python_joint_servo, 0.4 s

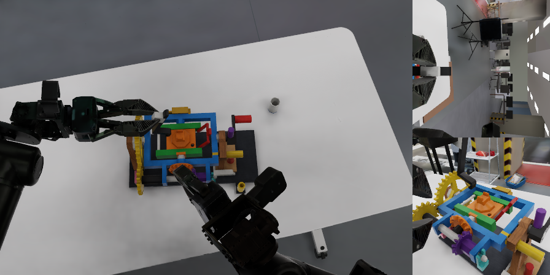R joints -10 -32 46 -143 -102 -31 -73, 403 -17 230, 66 39 -64, -57 -29 -77, 30. L joints -54 33 -50 -67 46 1 -73, 526 14 290, -9 -99 -13, -100 9 0, 14. Camera 149 -28 1099, 36 -7 -93, -18 -98 0
right.servo_j([-0.179, -0.551, 0.802, -2.502, -1.783, -0.548, -1.272])
right.gripper.move(0.030)
left.servo_j([-0.947, 0.569, -0.867, -1.165, 0.804, 0.017, -1.280])
left.gripper.move(0.014)

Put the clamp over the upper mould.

right.servo_j([-0.228, -0.517, 0.846, -2.459, -1.750, -0.513, -1.299])
left.servo_j([-0.939, 0.528, -0.862, -1.040, 0.785, -0.087, -1.345])
left.gripper.move(0.000)
